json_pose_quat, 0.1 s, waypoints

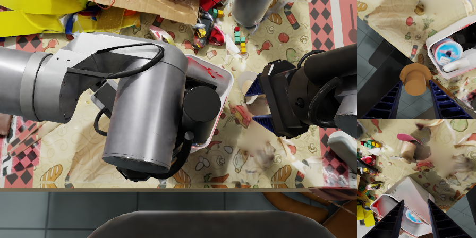R 341 -165 129, 20 27 -94, -91 -32 -28, 42. L 245 5 175, 0 -1 -100, 69 -72 0, 50. Camera 148 1 858, 23 -4 -97, -1 -100 4
{"right": {"position": [0.341, -0.165, 0.129], "rotation": [0.168, -0.811, 0.560, -0.006], "gripper": 0.042}, "left": {"position": [0.245, 0.005, 0.175], "rotation": [0.002, 0.928, 0.372, -0.003], "gripper": 0.050}}

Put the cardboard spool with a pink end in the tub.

{"right": {"position": [0.346, -0.180, 0.119], "rotation": [0.205, -0.765, 0.610, -0.030]}, "left": {"rotation": [0.001, 0.928, 0.372, -0.003], "gripper": 0.007}}
